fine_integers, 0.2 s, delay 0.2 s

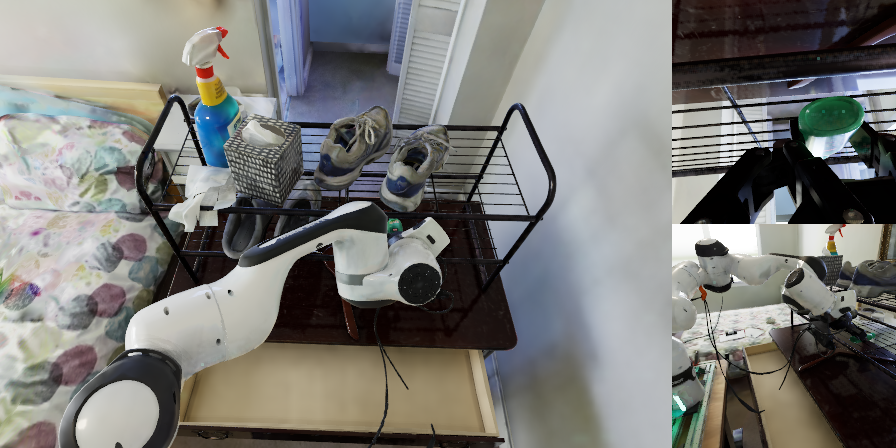R 666 -90 163, 74 2 -67, -3 100 0, 40. Camera 133 13 903, 60 5 -80, 11 -99 1
66606,-8956,16317,-343,23089,148,3983

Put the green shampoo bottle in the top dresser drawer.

65638,-8901,17339,-320,23103,107,7
